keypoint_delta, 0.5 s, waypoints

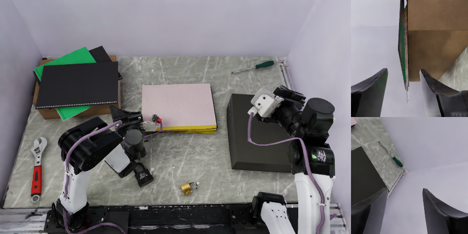R 305 629 466, -29 25 92, 41 -84 36, 51. L -200 844 537, -33 0 94, 0 100 -1, 47. Camera 971, 2 85 52, 100 -2 0

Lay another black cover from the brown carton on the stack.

R500500500498504498502497502 L502492549496495498496504498
